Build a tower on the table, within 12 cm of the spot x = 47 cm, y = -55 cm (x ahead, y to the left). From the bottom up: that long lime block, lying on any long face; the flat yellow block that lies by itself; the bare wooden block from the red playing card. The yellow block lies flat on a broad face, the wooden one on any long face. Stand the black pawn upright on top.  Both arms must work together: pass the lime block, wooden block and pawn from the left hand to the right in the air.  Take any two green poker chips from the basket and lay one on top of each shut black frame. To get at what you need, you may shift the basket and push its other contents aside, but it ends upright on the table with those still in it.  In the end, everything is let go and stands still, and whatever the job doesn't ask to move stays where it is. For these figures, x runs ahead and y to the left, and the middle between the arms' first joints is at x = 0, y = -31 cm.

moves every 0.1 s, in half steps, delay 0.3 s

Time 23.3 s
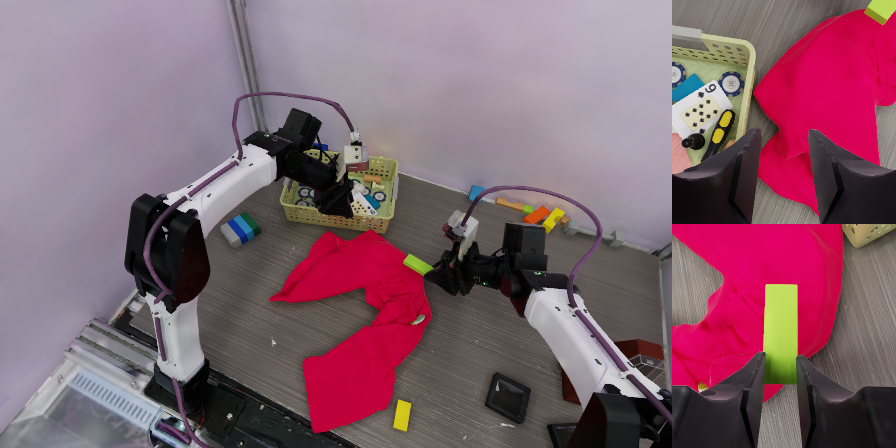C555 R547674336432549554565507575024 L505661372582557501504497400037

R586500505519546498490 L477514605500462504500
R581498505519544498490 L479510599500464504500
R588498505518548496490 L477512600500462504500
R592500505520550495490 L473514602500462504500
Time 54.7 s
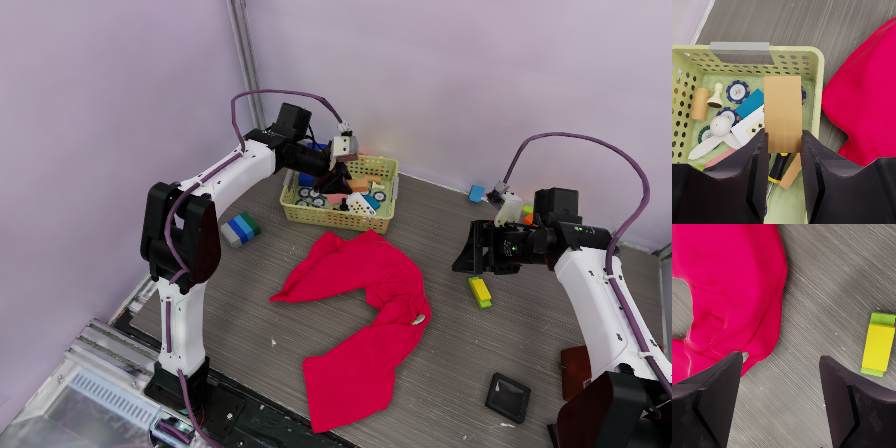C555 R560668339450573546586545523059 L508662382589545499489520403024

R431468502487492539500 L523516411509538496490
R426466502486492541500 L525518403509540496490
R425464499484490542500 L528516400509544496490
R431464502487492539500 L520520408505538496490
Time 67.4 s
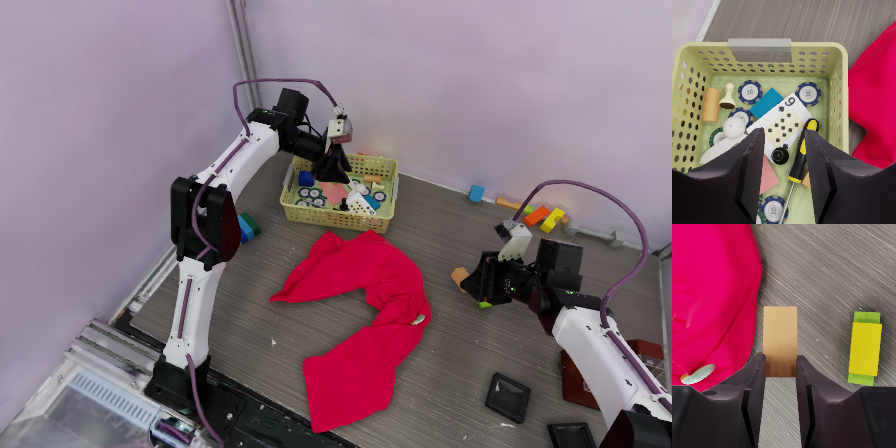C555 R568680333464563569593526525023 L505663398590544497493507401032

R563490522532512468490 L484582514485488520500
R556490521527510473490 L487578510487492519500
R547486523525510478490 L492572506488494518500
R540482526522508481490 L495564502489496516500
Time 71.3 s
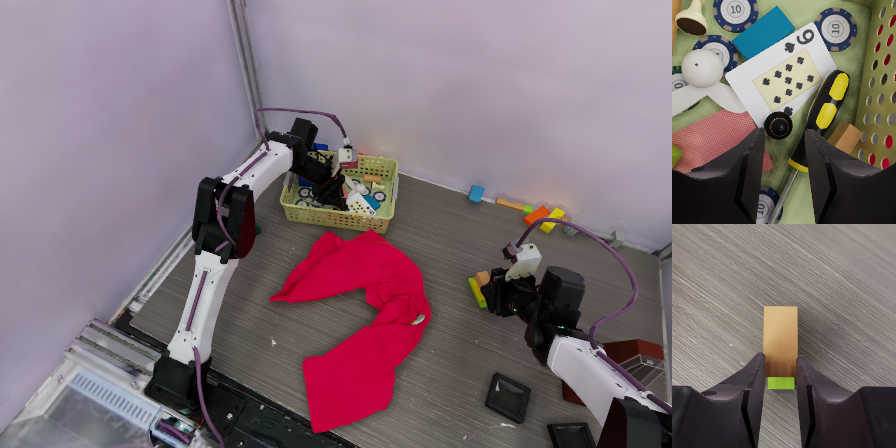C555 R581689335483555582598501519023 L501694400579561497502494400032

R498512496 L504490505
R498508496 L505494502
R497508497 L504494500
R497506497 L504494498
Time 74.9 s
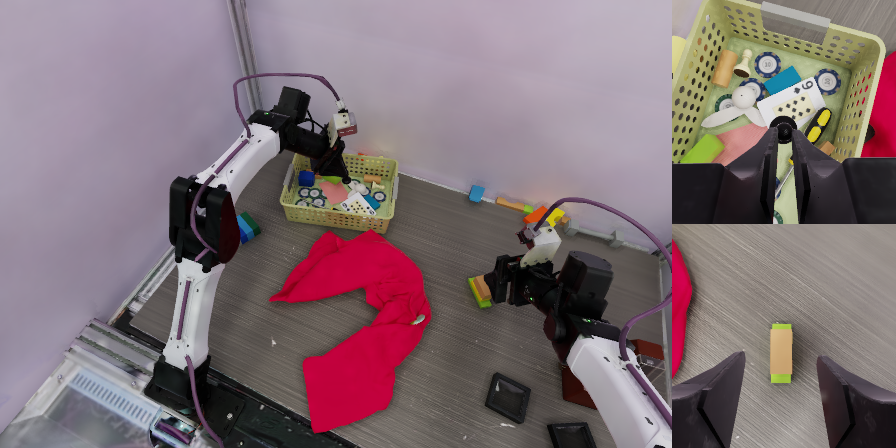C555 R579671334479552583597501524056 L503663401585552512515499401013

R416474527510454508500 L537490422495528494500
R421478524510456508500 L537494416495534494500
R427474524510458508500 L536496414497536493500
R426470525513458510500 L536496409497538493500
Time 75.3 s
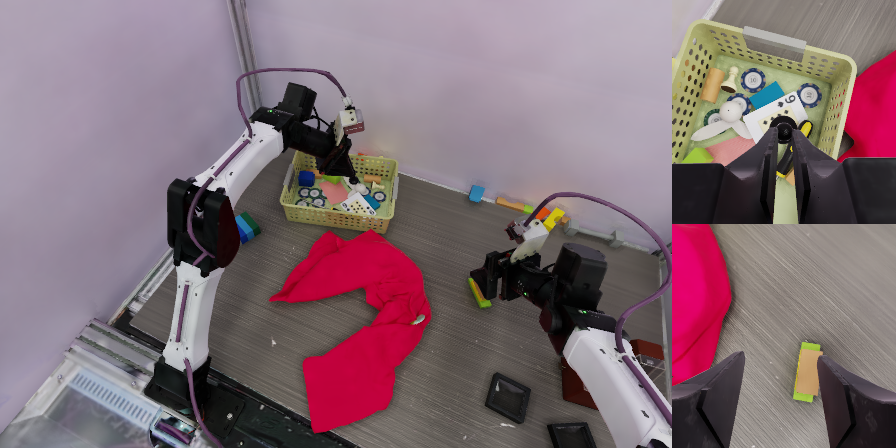C555 R569669337463548580591504541056 L509660393586551506508498400013

R421468524513456510500 L541496401497542493500
R418470522513454510500 L543492395496544491500
R420470523515454509500 L543492395498544490500
R418470522515452509500 L541492396495542489500
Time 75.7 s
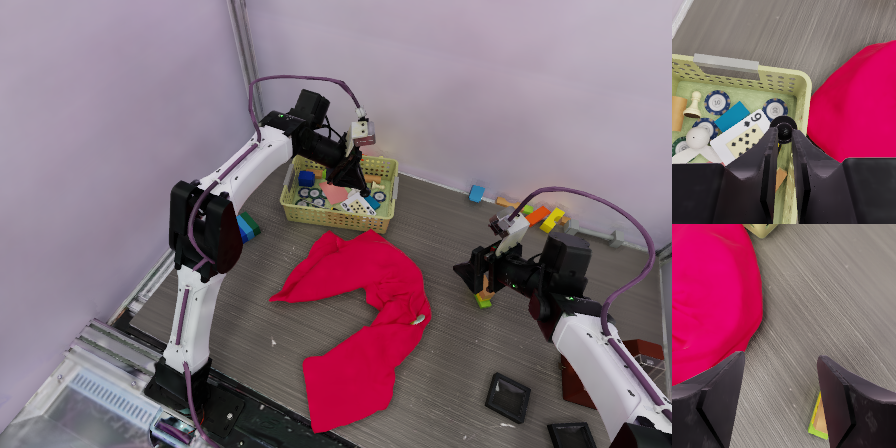C555 R561668341448543574583505555056 L515660383586550493494497400013

R419472519513454510500 L535490403496540491500
R424474516510458508500 L531492412496536491500
R442478506508466507500 L519494435494528492500
R448482501505470506500 L516490447496524491500
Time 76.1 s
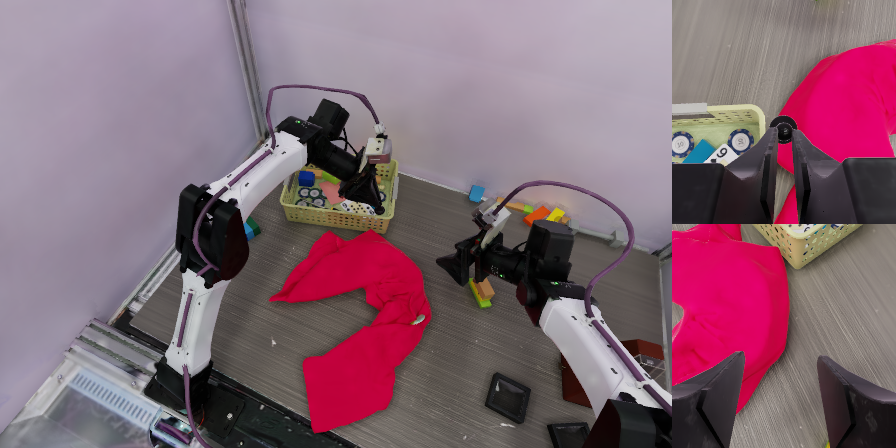C555 R551665345434536566572504570056 L522659369585548478476498403013

R454484501505472506500 L513490455496520491500
R453484503505474506500 L513490457496520491500
R455486503503474507500 L514488459496520491500
R460488498501476506500 L513488461494518492500
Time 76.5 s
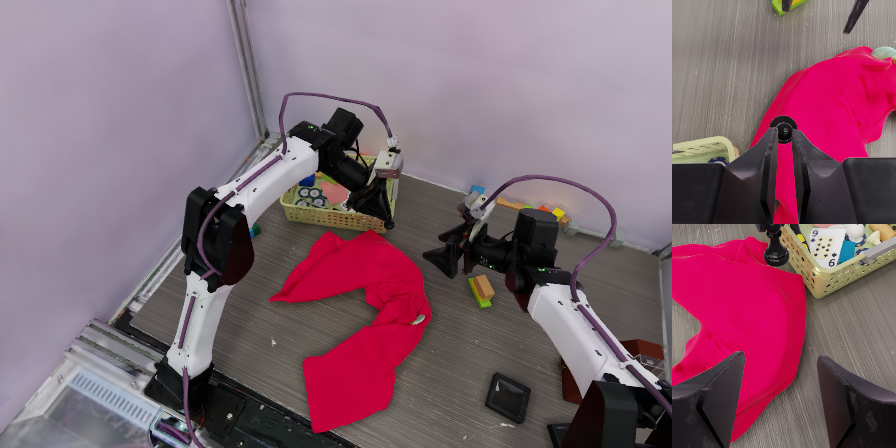C555 R544663348425532558562502579056 L526660361582547468465497406013

R467486499501480506500 L511488471496514491500
R468488497500482504500 L510494474495514494500
R468488497500482504500 L510496474495514494500
R466490498502480504500 L511496471493514494500
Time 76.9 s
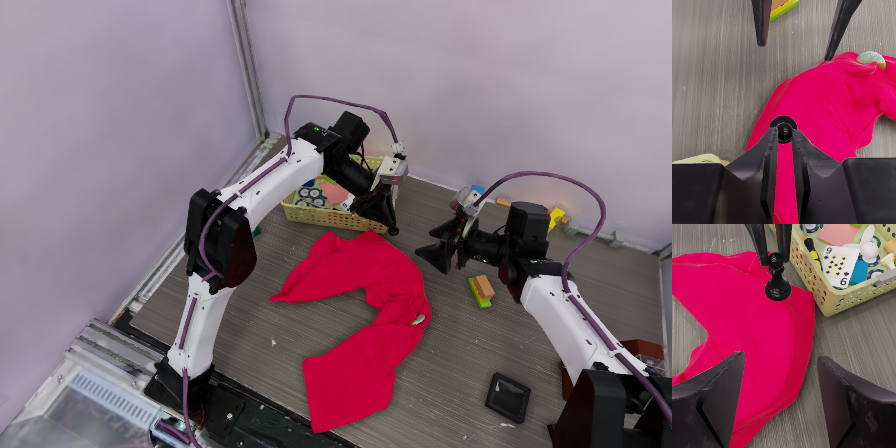C555 R541662349421529554556501583056 L527658357581546464460498408013

R471490498500482504500 L509500476493512494500
R477494493500486504500 L507504481491510495500
R481494491497490503500 L503506488491508495500
R483492492499490503500 L503506492491508495500
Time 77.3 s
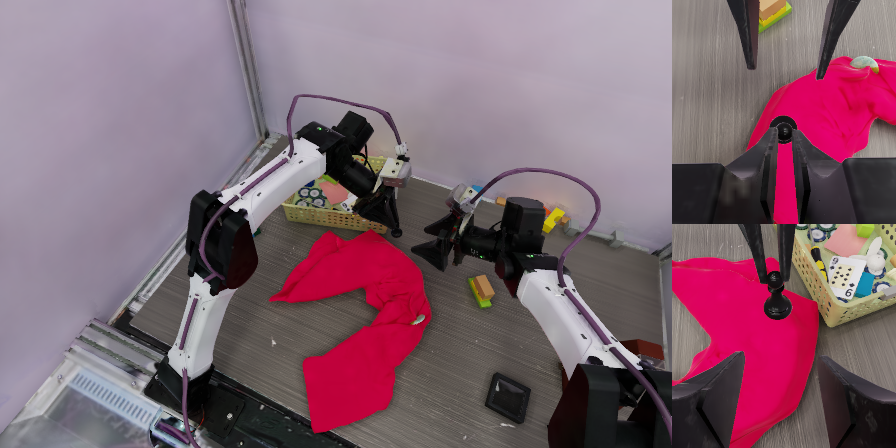C555 R538662350418528550552500585056 L528657355580546462457499410013

R483494492499490503500 L503506492493506494500
R483492492499490503500 L503506492493506494500
R486494493497492503500 L504512494492506497500
R491496495 L503514497493504499500
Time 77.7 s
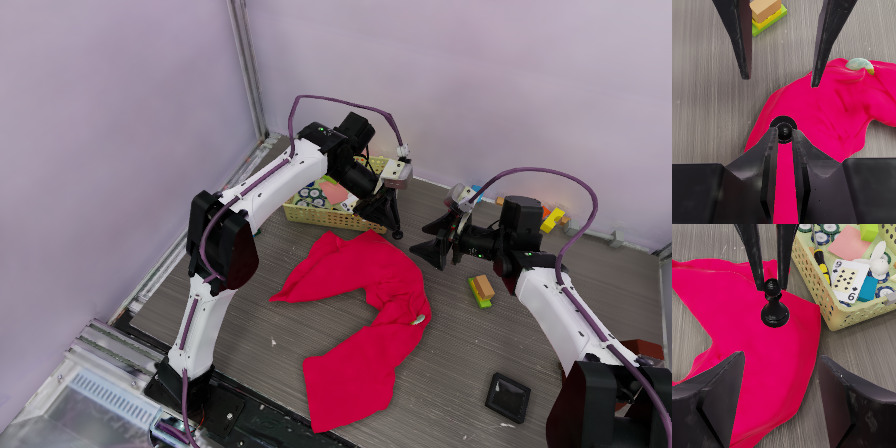C555 R538662350417528549551501586056 L529656354580546461456500410013

R497500497 L500516500494502501500
L498510501
hold
hold
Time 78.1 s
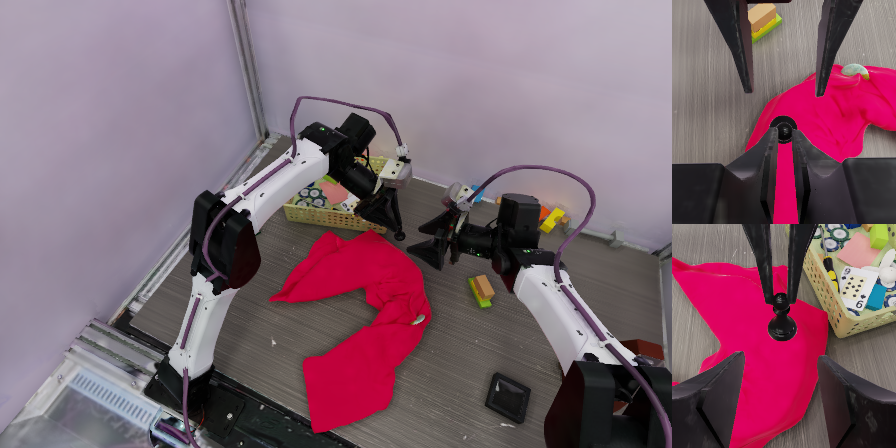C555 R536661349415527546548502588056 L529658353580543457454498411013

hold
hold
hold
R500500504
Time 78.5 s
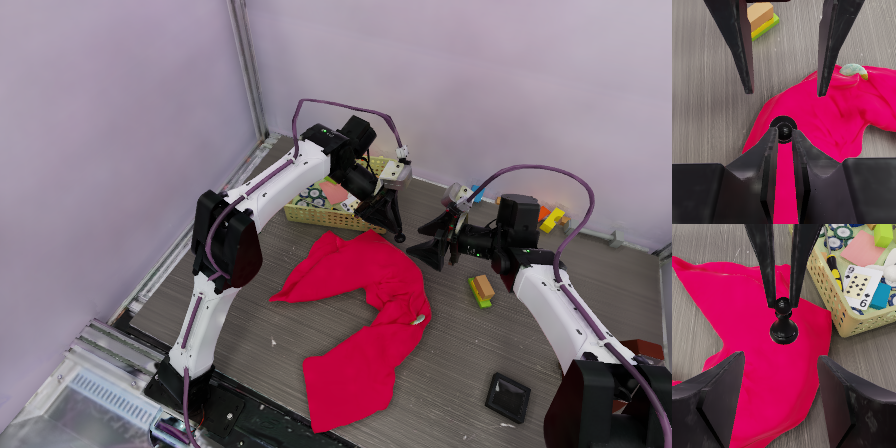C555 R536661349415527545548503588056 L529658353579543457453497412013

R496502506
R487508510
R478514514
R480510513504502498500
R479508516
R486506517503506497500
R489508520501506497500
R491512519499506498500 L500496500
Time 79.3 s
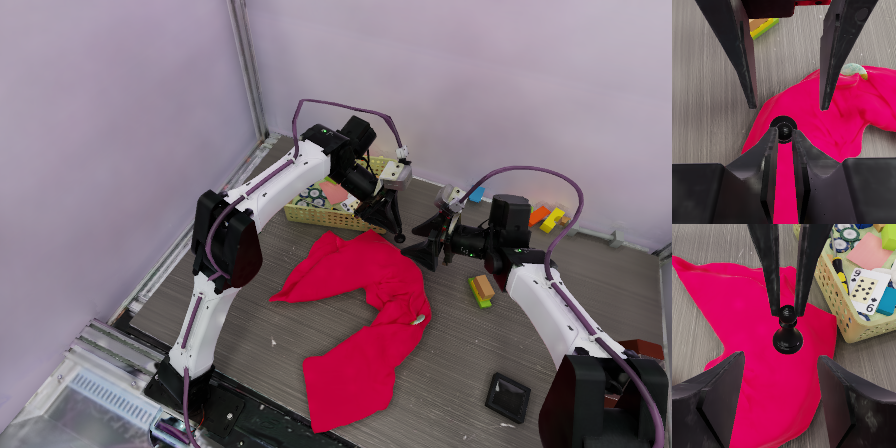C555 R532663350414527543546502589056 L529658353579543457453497412013

R489510520501506497500 L500496500
R488506518501508497500 L500496500
R490502517501508497500 L501496502
R494500516502508499500 L501494502
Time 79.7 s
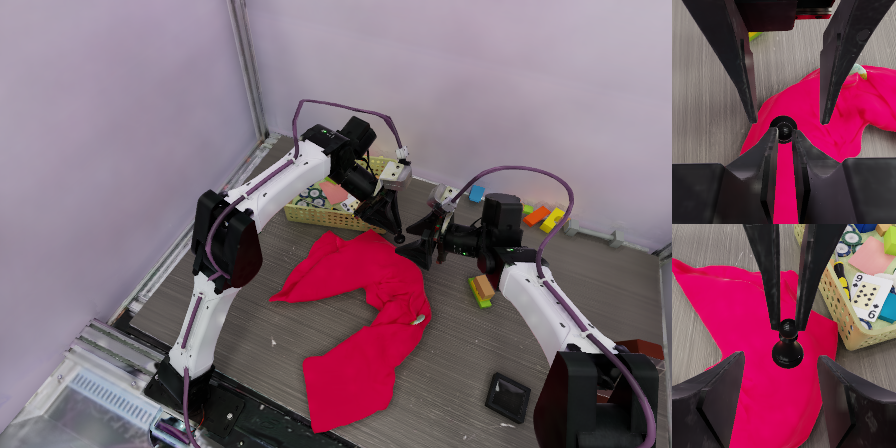C555 R530664351414527543545502589056 L529658353579543457453497412013

R498500516502506499500 L501494502
R502502514502508499500 L501494502
R504502514501506497500 L501494502
R503500512501506497500 L501494502
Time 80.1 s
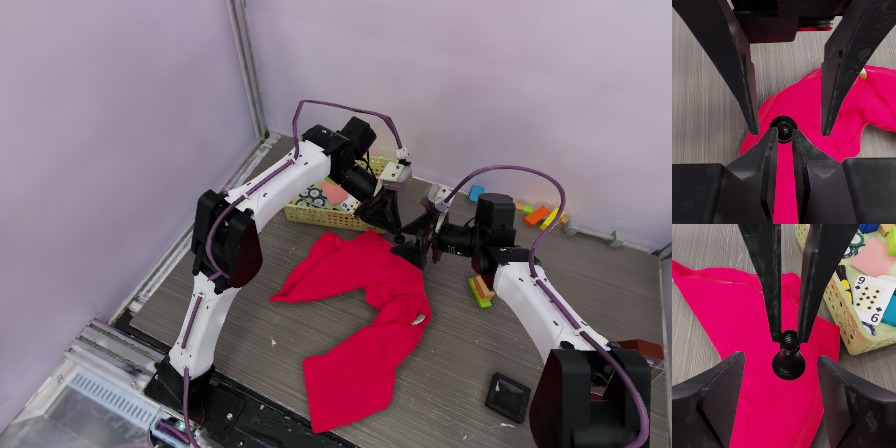C555 R528665352414527543545502589056 L529659353579543456453496412013

R502500510501506497500 L501494502
R503502507499506498500 L499494503
R502502505 L499494503
R502502505 L501494502
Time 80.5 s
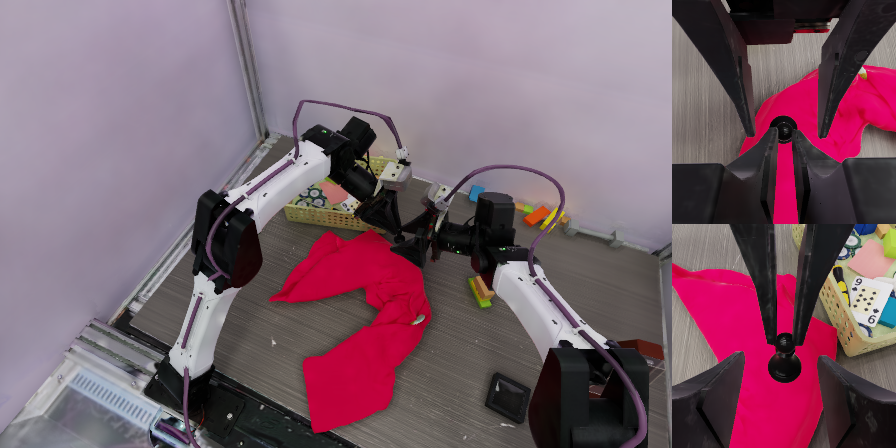C555 R528664352414527544546501589056 L529659353579543456453496412013

L500494500
L500494500
L499496503
hold
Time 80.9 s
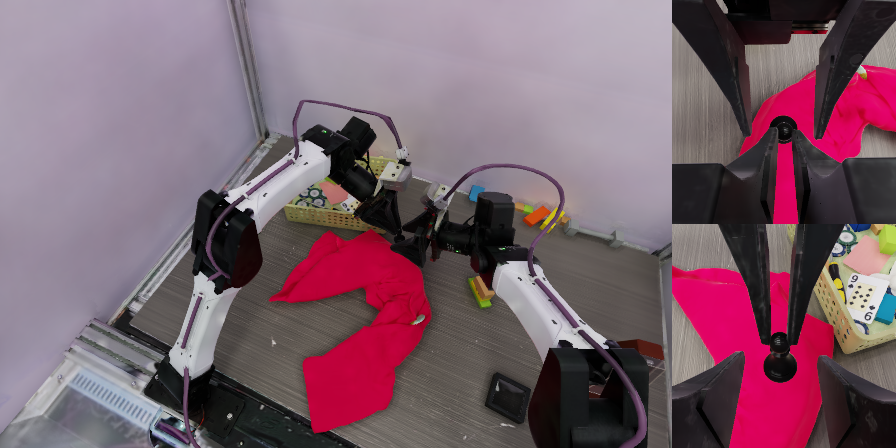C555 R529665353416528546548501588056 L529659353579543456453497412013

hold
hold
hold
hold
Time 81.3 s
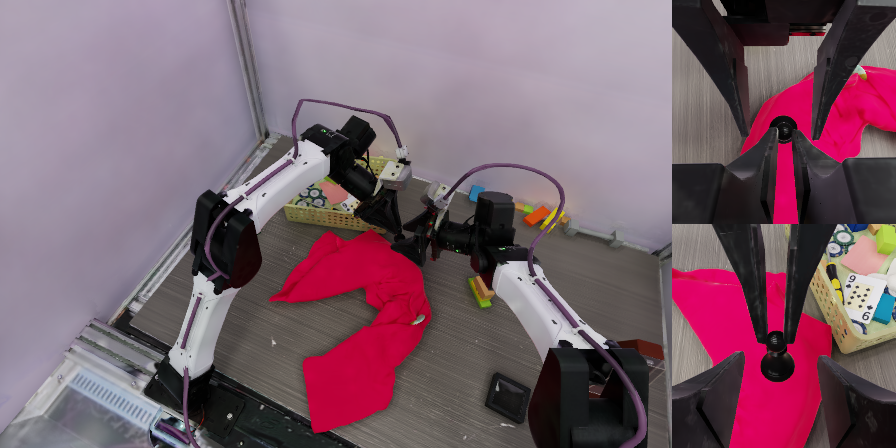C555 R529665353416528546548501588056 L529658353580543457453497412013

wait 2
R499500498500500500460
R499500498500500500460
R499500498500500500470
R499500498502500499494
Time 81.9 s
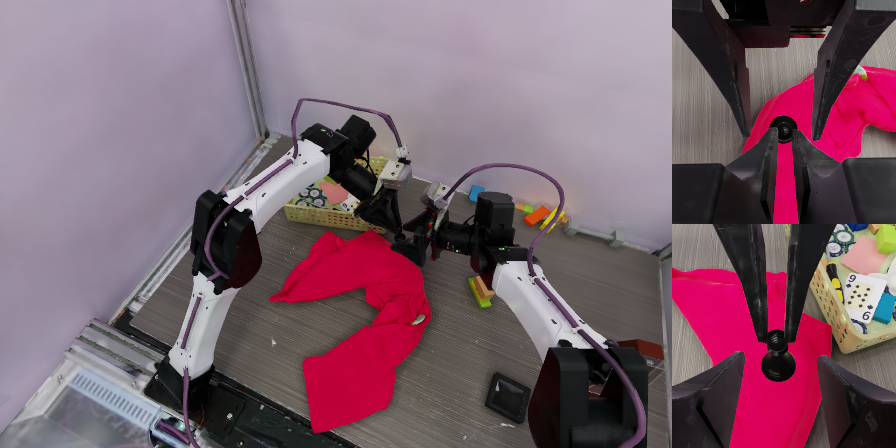C555 R529665353416528546548501588047 L529657353580543457453498412013

R499500498502500499494
R499500498500500500494
R499500498500500500504 L499502498498500501515
L499504498498500501515
L499504498498500501513
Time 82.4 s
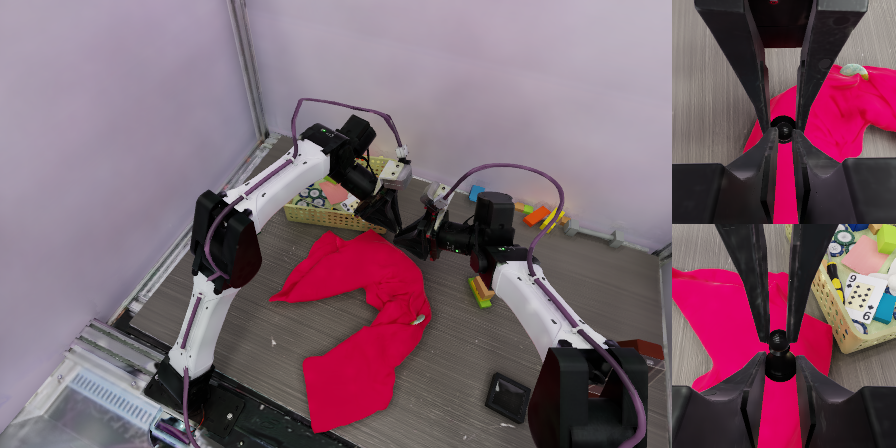C555 R529665353416528546548501588023 L529657353580543457453498412013

hold
hold
hold
hold
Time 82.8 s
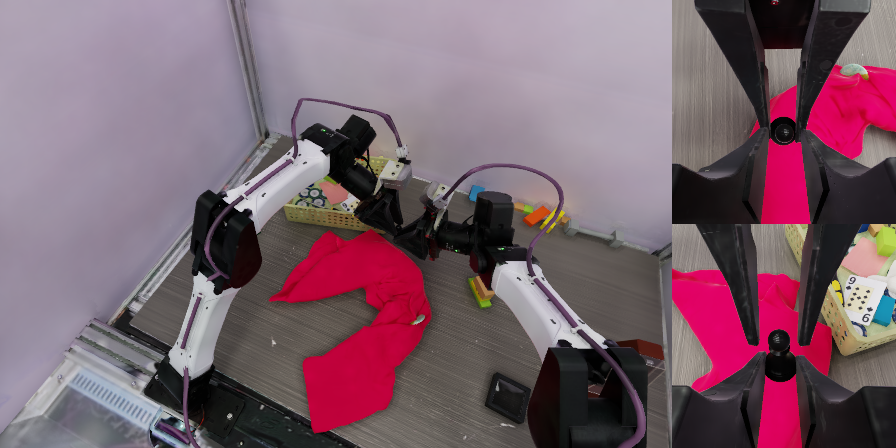C555 R528665353416528546548501588023 L529657353580543457453498412027

R509498496 L495496502
R515496493 L489488505
R535494484503508501500 L476480515499494503500
R549492478503512501500 L465476529499488503500
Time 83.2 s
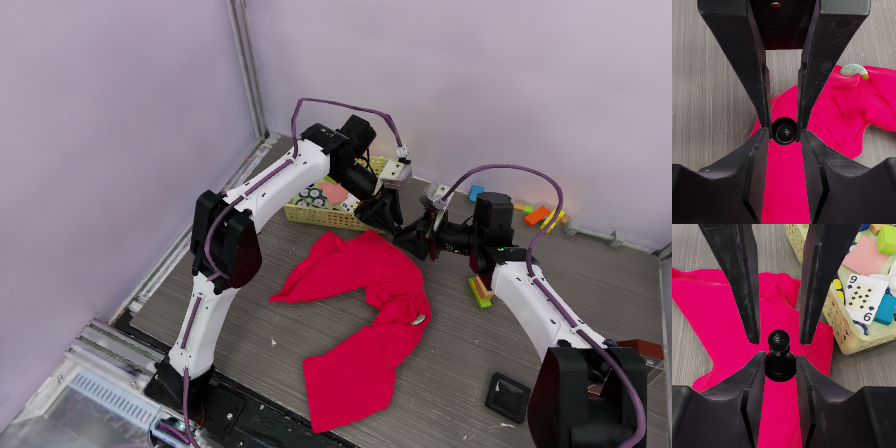C555 R528665353416528546548501588023 L529657353580543457453498412027

R575490473506526504500 L452488545496474506500
R595468482515536504500 L446488559497462508500
R599460486522544505500 L447494563498452510524
R595456497526546504500 L456494568500446509524
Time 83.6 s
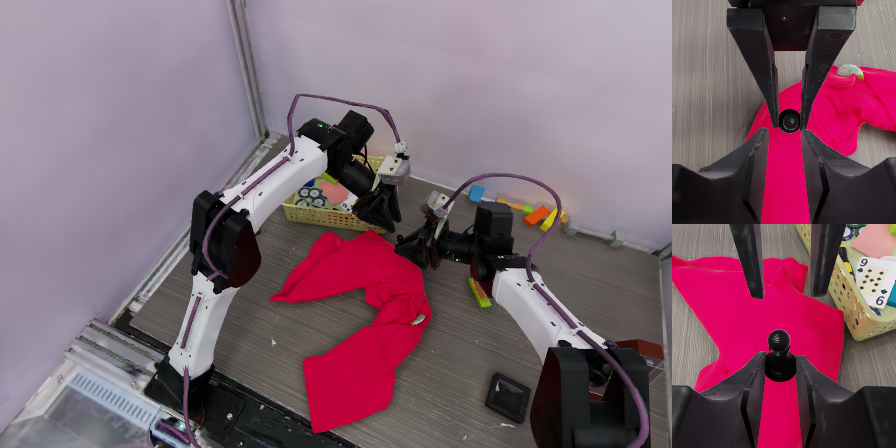C555 R532671349417530547551506586023 L526655355580543459456496410027

R587460503526546504500 L464500575501442508518
R583464504524544505500 L464506582500438509500
R581464505523542503500 L465510588500436509500
R580462503523542503500 L461510590500436509500
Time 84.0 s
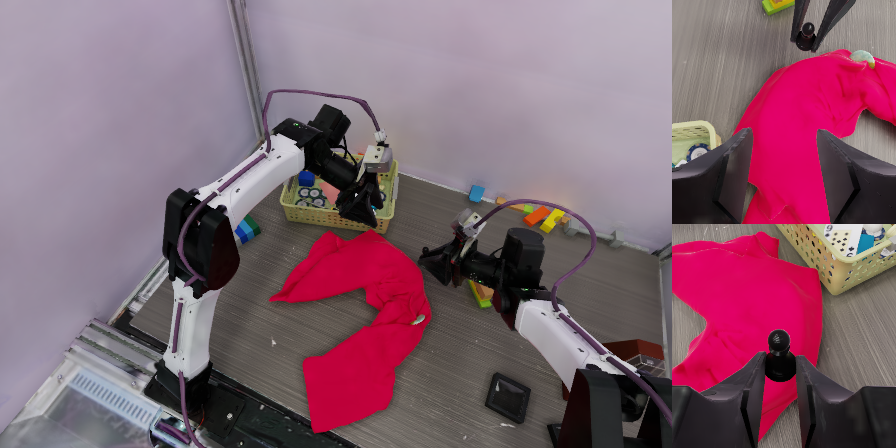C555 R545672344428527564567505574023 L518655361585547476478490403050

R580460503523542503500 L461508590501436508500
R581462501523542503500 L458506587502434510500
R581464501523542503500 L455506586502434510500
R583466500521542502500 L453504587502434510500
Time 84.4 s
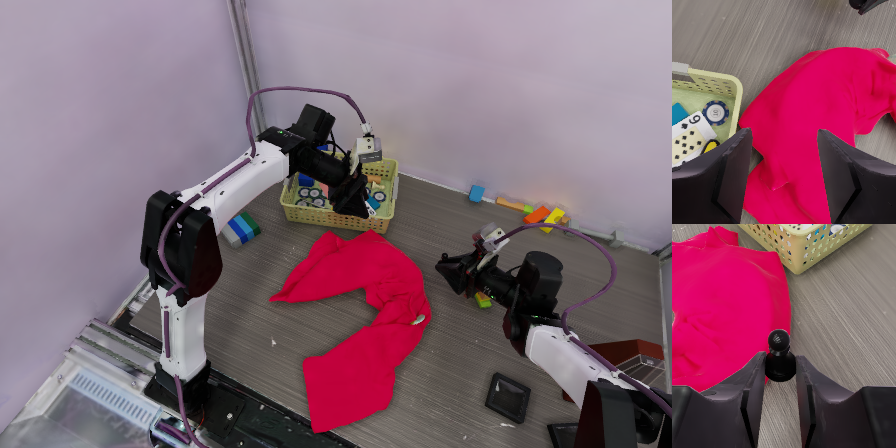C555 R556675342442522579581503558023 L512659371585553500509486401050

R583464500521542502500 L452504587504434509500
R582462498521540502500 L448506589502432510500
R582462498522540501500 L447508587502432510500
R582466496522540501500 L446506585502432510500
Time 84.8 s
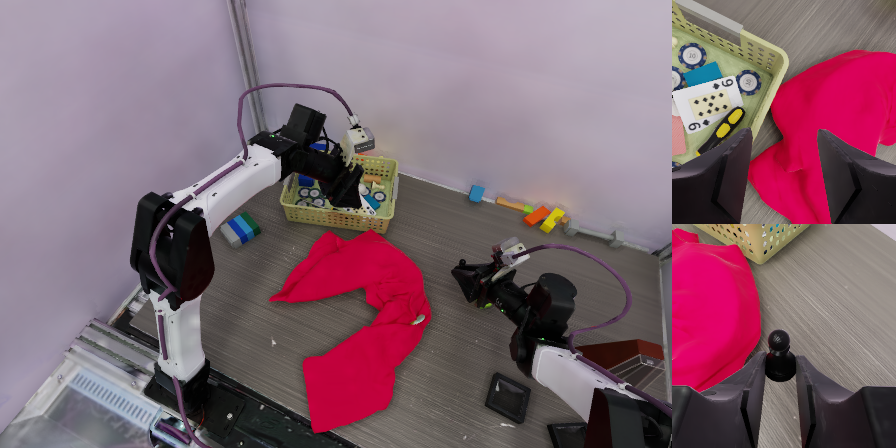C555 R564677340455519587589503545023 L507660379579559519533486407050

R572474499520536500500 L444506586502432510500
R564480500520532500500 L443508587503432512500
R548494505517524499500 L442508592503432512500
R537512505513518499500 L444508595505432511500
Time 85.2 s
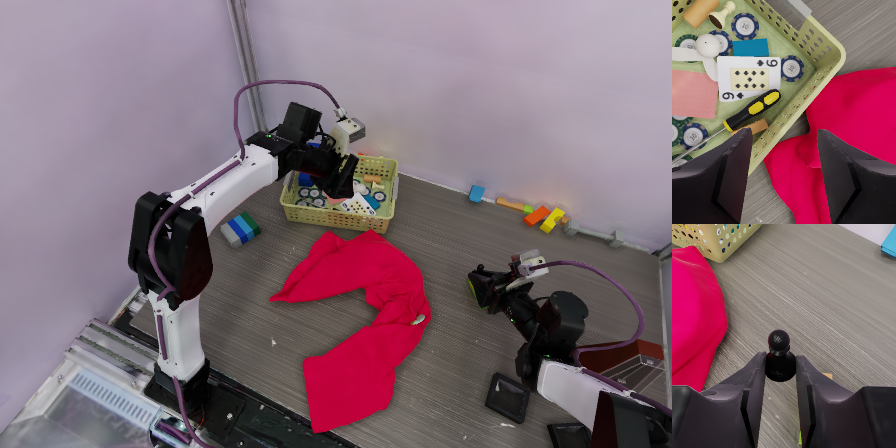C555 R573678338470516594595503530023 L501663387566564538559486420050

R529528507509512500500 L444518595501432513500
R524534505506510499500 L439528589498430514500
R522518505508508499500 L437532585496430515500
R520502506508508499500 L434530582496430515500
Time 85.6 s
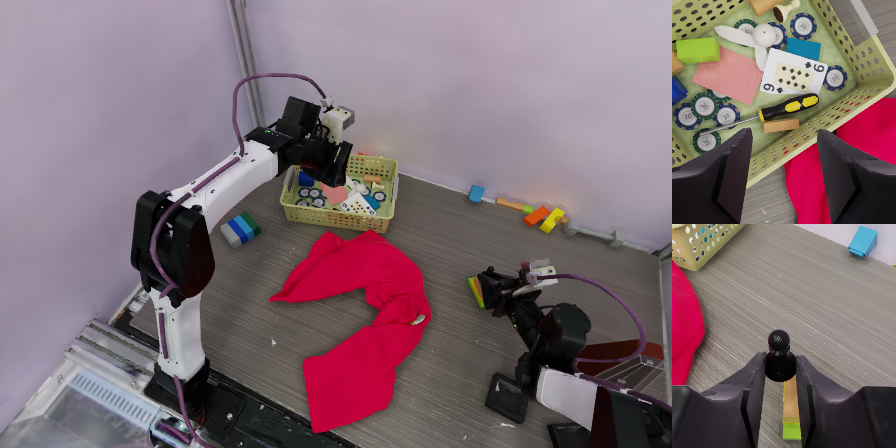C555 R577681337477512597597502523023 L495662398548568556581491442050

R520490506510506498500 L432530579496430515500
R520488506508506499500 L431532577496432515500
R520494504505506498500 L435548566493440514500
R517498503504506498500 L440562553490448513500
